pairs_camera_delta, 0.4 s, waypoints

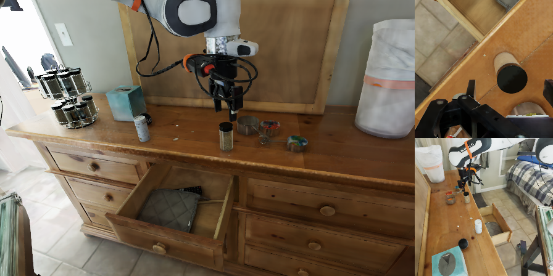R 54 -69 611, 8 85 52, -46 -43 78, 80. Camera 402, -7 -84 -53

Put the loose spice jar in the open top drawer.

position x=+6 y=+5 z=+12 rotation rx=+1.0 ry=-0.7 rz=+0.8 grip=+1
